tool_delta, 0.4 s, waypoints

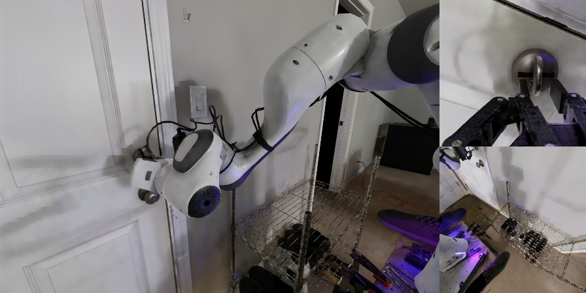R -252 189 545, -65 1 76, 28 93 23, 30. Camera 533, -1 27 96, 100 3 0

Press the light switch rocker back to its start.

R587474457497519513491
